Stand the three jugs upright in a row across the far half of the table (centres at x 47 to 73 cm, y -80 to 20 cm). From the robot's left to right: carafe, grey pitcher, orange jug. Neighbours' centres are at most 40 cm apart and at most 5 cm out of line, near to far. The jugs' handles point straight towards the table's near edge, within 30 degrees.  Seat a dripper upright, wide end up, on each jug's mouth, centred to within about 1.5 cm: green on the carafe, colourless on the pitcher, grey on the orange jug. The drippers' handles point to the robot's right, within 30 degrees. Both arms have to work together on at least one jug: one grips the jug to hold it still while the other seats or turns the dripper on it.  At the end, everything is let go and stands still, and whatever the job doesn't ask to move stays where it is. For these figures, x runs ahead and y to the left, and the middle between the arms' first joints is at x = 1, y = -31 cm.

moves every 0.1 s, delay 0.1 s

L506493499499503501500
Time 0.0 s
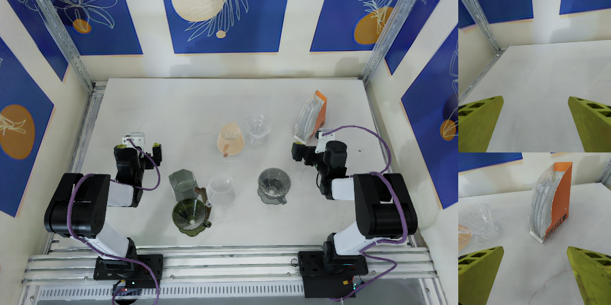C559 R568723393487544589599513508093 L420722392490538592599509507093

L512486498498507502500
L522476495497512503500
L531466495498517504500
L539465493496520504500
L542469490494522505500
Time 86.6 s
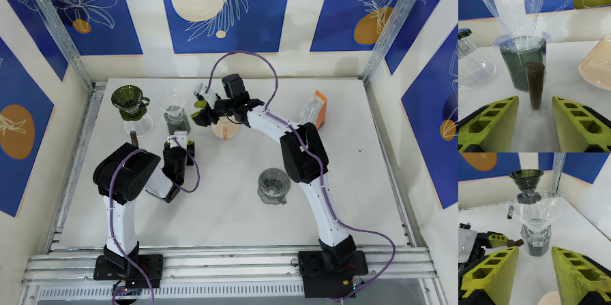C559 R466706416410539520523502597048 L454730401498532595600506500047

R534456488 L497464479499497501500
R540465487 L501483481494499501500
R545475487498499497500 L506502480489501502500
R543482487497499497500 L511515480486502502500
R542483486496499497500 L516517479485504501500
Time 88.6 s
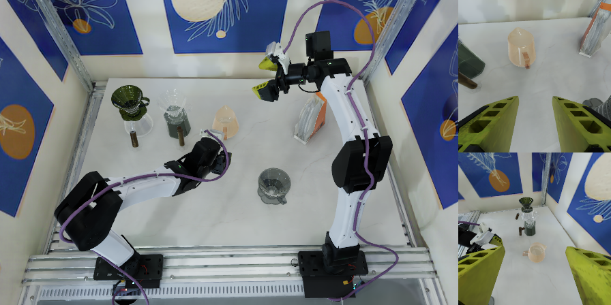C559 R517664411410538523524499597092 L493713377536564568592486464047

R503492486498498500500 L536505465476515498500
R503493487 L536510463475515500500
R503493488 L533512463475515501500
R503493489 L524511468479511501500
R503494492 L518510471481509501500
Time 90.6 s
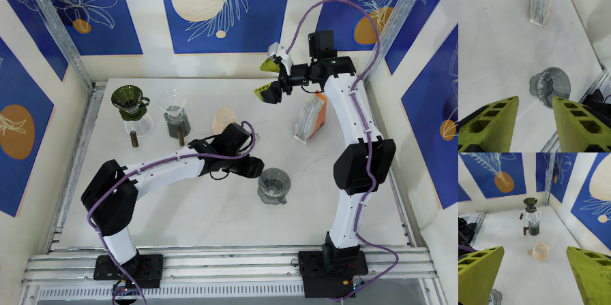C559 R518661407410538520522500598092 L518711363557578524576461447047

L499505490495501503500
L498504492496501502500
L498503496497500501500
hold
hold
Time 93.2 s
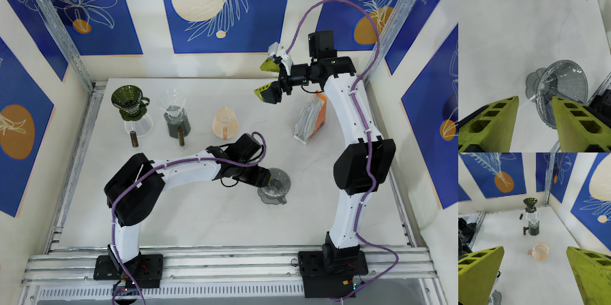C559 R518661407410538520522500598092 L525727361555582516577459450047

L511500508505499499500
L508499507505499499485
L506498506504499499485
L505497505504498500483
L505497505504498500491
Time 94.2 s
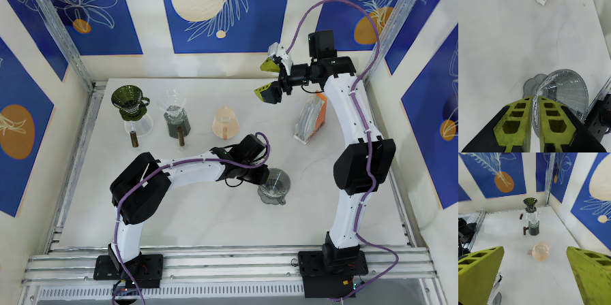C559 R518661407410538520522500598092 L528727362556581519576460450006

L500501502501500500495
L499501501501500500495
L499497501
L498493500
L498486499
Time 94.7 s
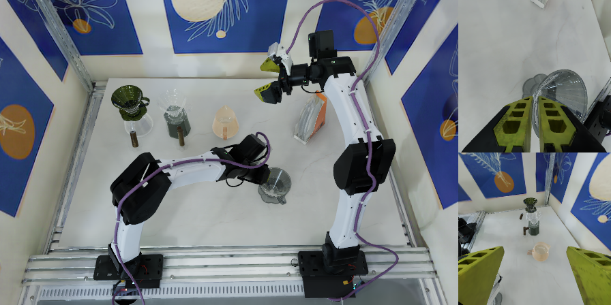C559 R518661407410538520522500598092 L528727363556581520577460450005

L498479499
L498468498
L498459497
L497464496
L495472494
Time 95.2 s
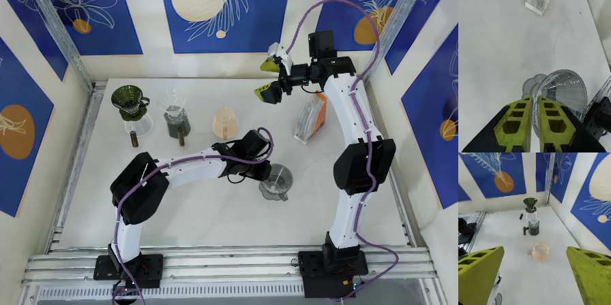C559 R518661407410538520522500598092 L529721364555581521577461450005

L493479493
L493481493
L495479494
L496478495
L497479496
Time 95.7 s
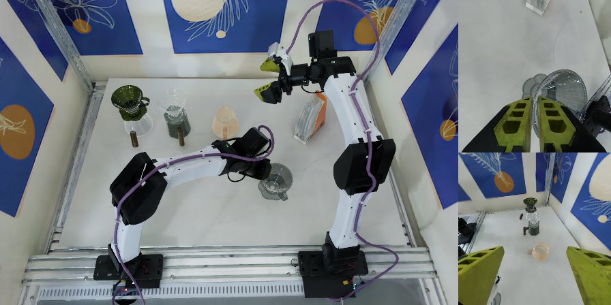C559 R518661407410538520522500598092 L528720363553582520578462451005

L499485497
L500494498
L500502499
L500503499
L501503499
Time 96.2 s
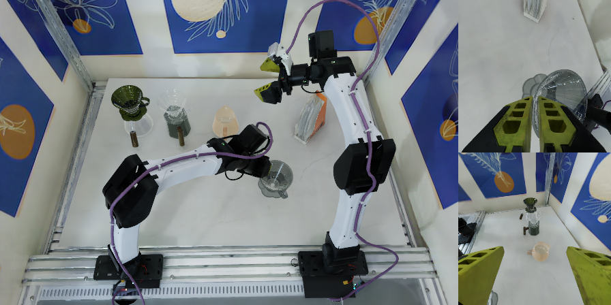C559 R518661407410538520522500598092 L527715363555581522577461450005

L501502500
L501502500
L501502500
L501502500
L501502500
L501502500
L501502500
L501502500
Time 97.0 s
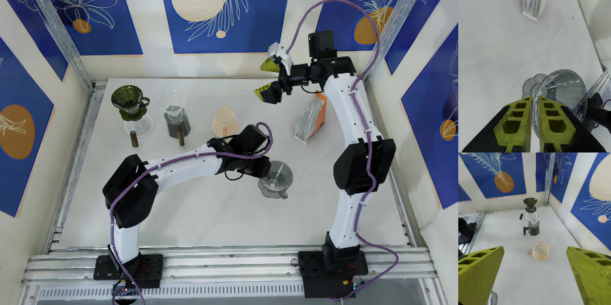C559 R518661407410538520522500598092 L528715363555581521577461449005

L501502501
L501502501
L500502501
L500502501
L501502501
L493496510499493501495
L486490520499486501495
L479485529499479501495
L471484537499474502495
L466483541499472503495
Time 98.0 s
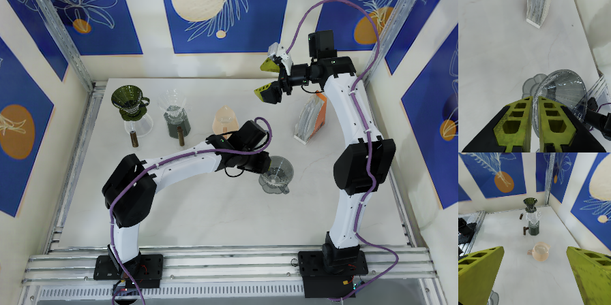C559 R518661407410538520522500598092 L527712366555580524580459456005

L464482541499471503495
L464483540499471503495
L463487539498471504495
L462491539498472504495
L462495539497472505495
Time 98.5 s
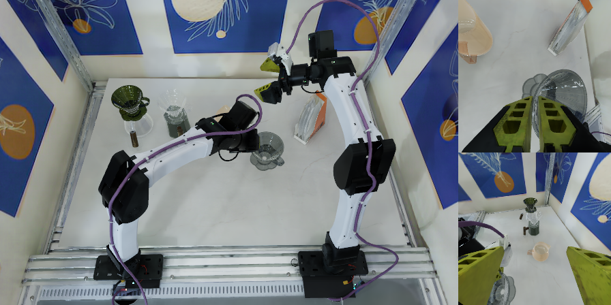C559 R518661407410538520522500598092 L516702383546579540589457484005

L461500538496472505495
L460502537496472506495
L459502537496472505495
L458501537497473505495
L457502536497473505495
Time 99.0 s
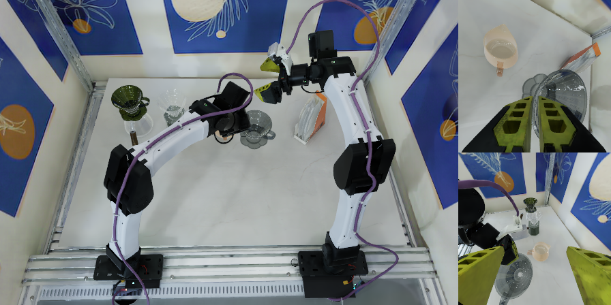C559 R518661407410538520522500598092 L506698397533581549590457510005

L457503535497473505495
L457506534497474505495
L459508530497476505495
L464510523497480506495
L468511518497483506495
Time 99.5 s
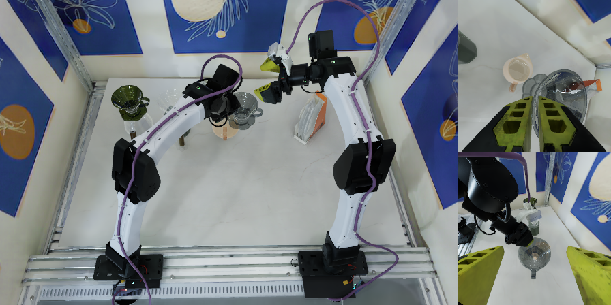C559 R518661407410538520522500598092 L496696411520581555584457533005

L472511514497485505495
L473511513497486505495
L474511512498487505495
L476511510498488505495
L479513507498489506495
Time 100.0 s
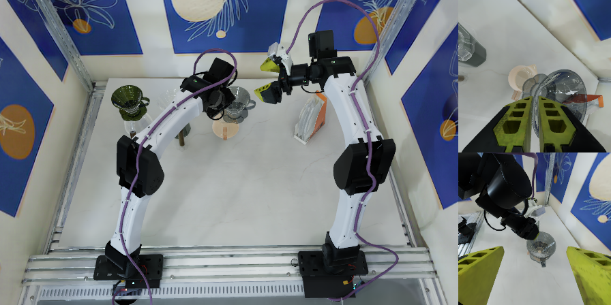C559 R518661407410538520522500598092 L491697415515582555580458542005

L481513507499489505495
L481514507499490505495
L480515507499489505495
L481515507499490505495
L482515506499491506495
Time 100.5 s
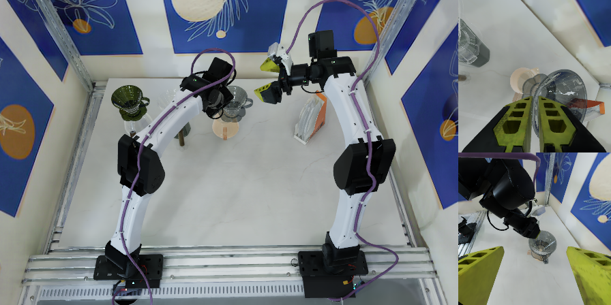C559 R518661407410538520522500598092 L490698416512583555578458546005

L484513505499493506495
L485511504499493505495
L485509504500494505495
L485508504500494505495
L487508503500495505495
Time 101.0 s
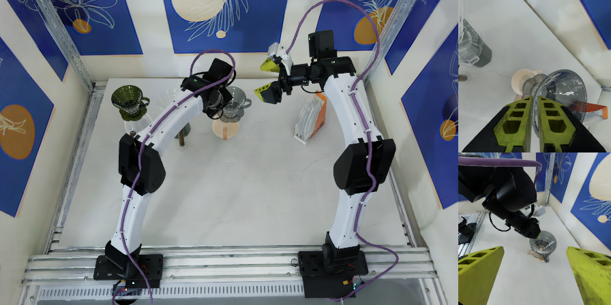C559 R518661407410538520522500598092 L488699417509583555577459548005

L490508502499496504495
L494508499498498503495
L497506498
L499502498
hold
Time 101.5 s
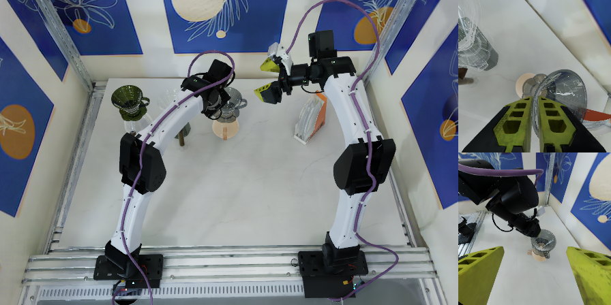C559 R518661407410538520522500598092 L485701418504584555577462551005

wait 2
L501498500
L501498500
L501498501
L501498501
L502498501
L501498501
L501498500
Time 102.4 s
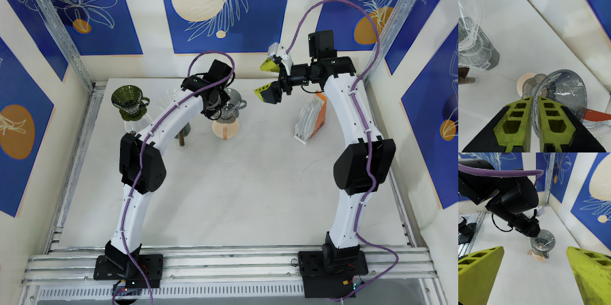C559 R518661407410538520522500598092 L485701418504584554577463552005

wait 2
L500502503
L499505506
L499504506
L500507504
L502507503
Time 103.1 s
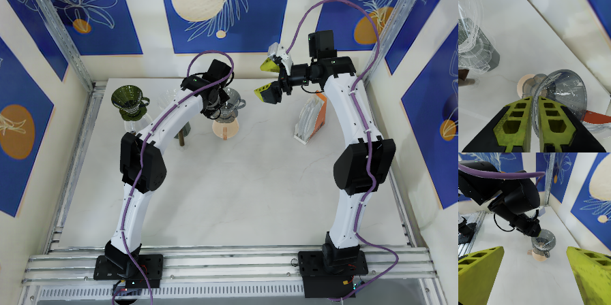C559 R518661407410538520522500598092 L484703419503584554577463553005

L503506502
L503508502
L503511501
L503512501
L503511501
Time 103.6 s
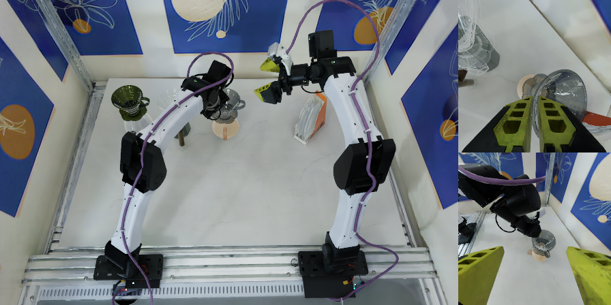C559 R518661407410538520522500598092 L484705419502585553577464553005

L503506502
L503505501
L502504499
L501504498
L501504498
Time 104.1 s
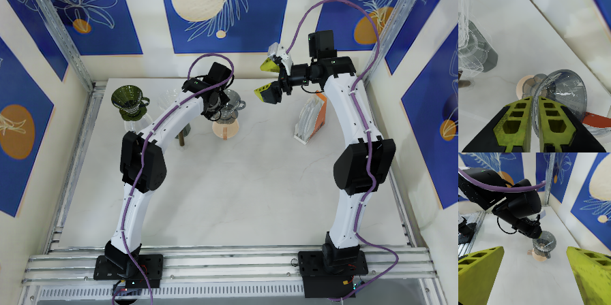C559 R518661407410538520522500598092 L485706420503584555577463553005

L501504498
L500503497
L499502495
L498502494
L498502494
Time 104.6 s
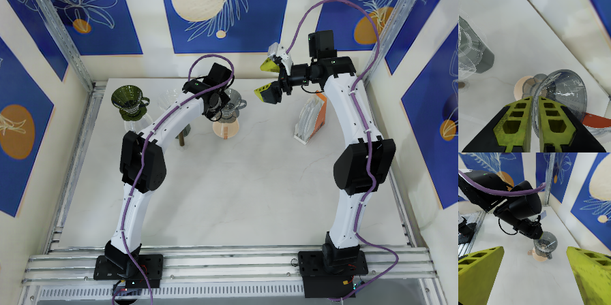C559 R518661407410538520522500598092 L485706421505583556576461552005

L498502494
L498502494
L499502495
L500502496
L500501497
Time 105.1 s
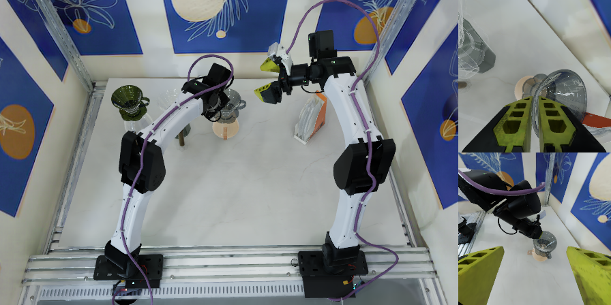C559 R518661407410538520522500598092 L485706421504583556576461552005

L500501497
L500501497
L500501497
L500501498
L500501498
L500501498
L500501498
L500501498
L499501498
L499501498
L499501498
hold
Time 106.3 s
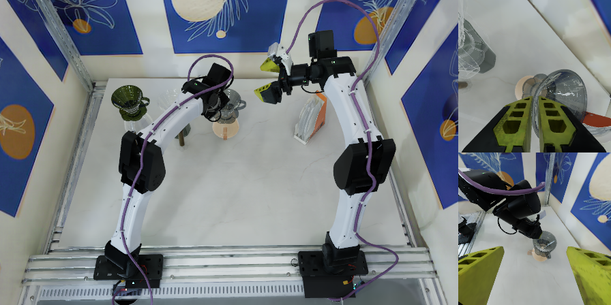C559 R518661407410538520522500598092 L485706420504583556577461551005

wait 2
L500501498
L501501496
L501501495
L500501495
L501501496
L502501498
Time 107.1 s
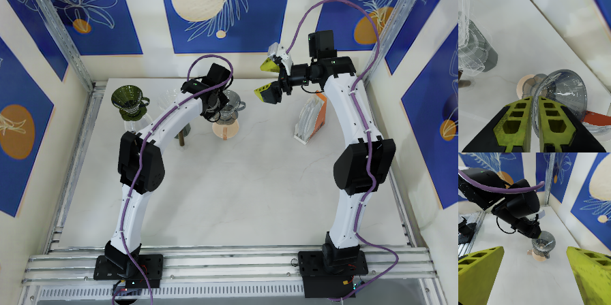C559 R518661407410538520522500598092 L484706419504584554577463552005

L502502499
L502502500
L502502500
L503502501
L503502501
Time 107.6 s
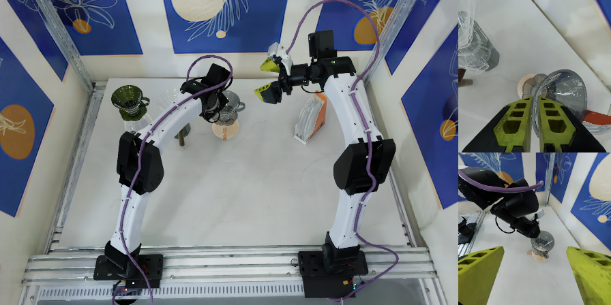C559 R518661407410538520522500598092 L484706418504584554577463552005

L503502502
L503501502
L503501502
L503501502
L502501502
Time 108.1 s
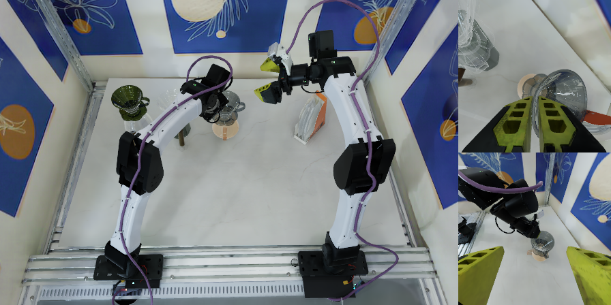C559 R518661407410538520522500598092 L484706418504584554577462552005

L502501502
L501501502
L501501502
L501501502
L500502501
L500502501
L500502501
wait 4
L500501501499500500540
L500501501499500500540
L500500502500500499528
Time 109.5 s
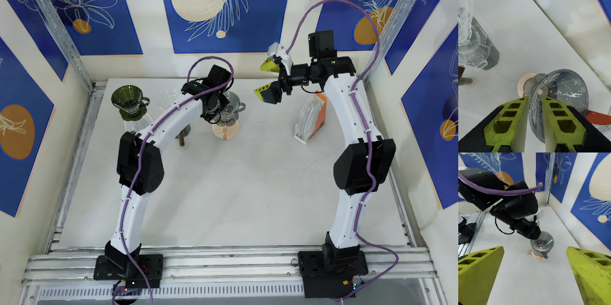C559 R518661407410538520522500598092 L484707417503584553577464552030

L501493504
L502489505503500497500
L502489505503500497500
L502489504503500497500
L502485501503500498500
L501481499503500498500
L501472493503500498500
L500462487503500498500
L499446478503500498500
L499429471504500497500
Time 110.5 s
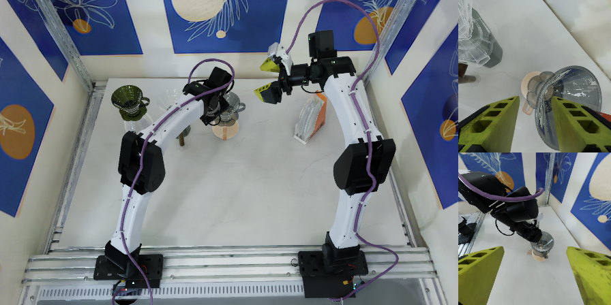C559 R518661407410538520522500598092 L484708416502586551578467553045

L498421470505499497540
L495425470504499497540
L492449477502498499528
L489472482500498501509
L490487487499498502505
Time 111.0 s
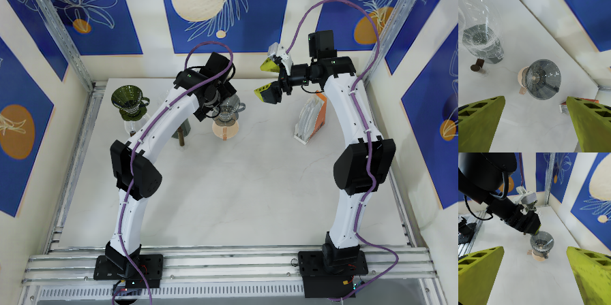C559 R518661407410538520522500598092 L486687409507584554577461550090

L492488490
L494486493
L494485494
L495485495502498500500
L496485497503498500500
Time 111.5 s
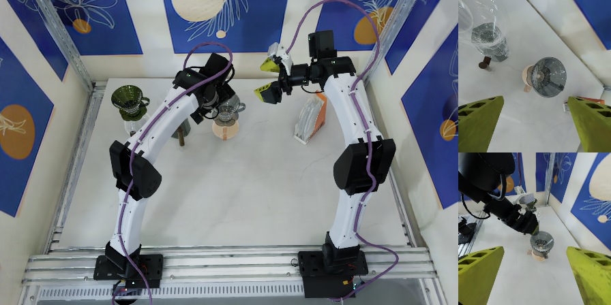C559 R518661407410538520522500598092 L484687406505585552578464552092

L498488499503499499500
L499494500
hold
L501504502
L501505502
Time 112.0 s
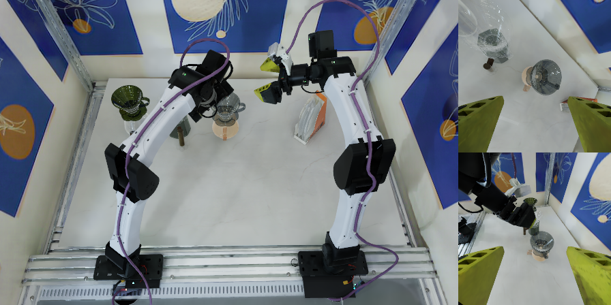C559 R518661407410538520522500598092 L483683405505584555577462552092

L501505502
L501505502
L501505502
L501505502
L501505502
L501504502
L501504502
L501503502
L501503501
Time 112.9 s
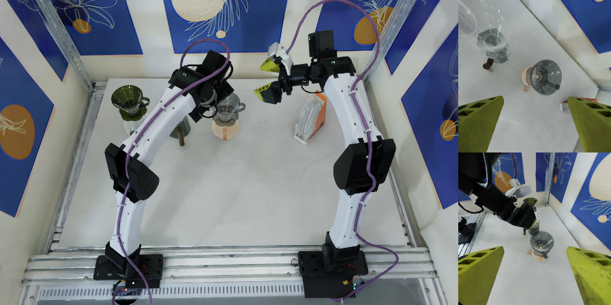C559 R518661407410538520522500598092 L484683406505584555577462552092

L500503501
L500503501
L500503501
L500502500
L500502500
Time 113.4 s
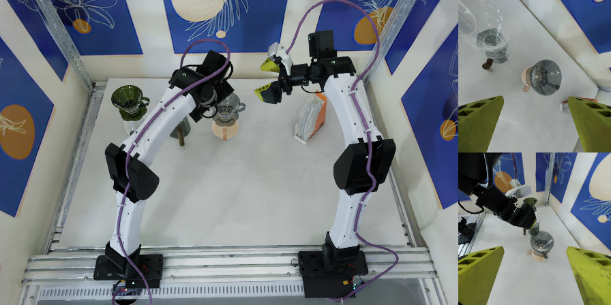C559 R518661407410538520522500598092 L484683406505584555577462552092

L500502500
L500502500
L500502500
L500502500
L500502500
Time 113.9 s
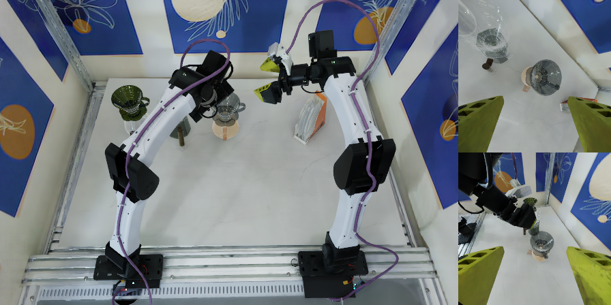C559 R518661407410538520522500598092 L484683406505584555577462552092

L500502500
L500502500
L500502500
hold
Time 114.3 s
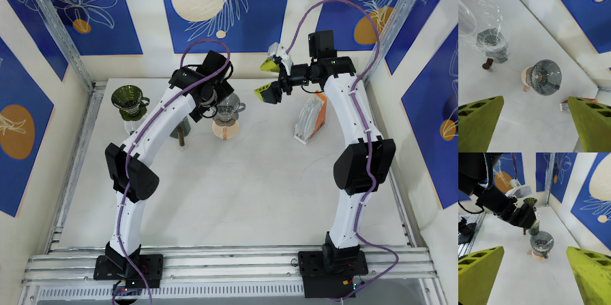C559 R518661407410538520522500598092 L484683406505584555577462552092

done
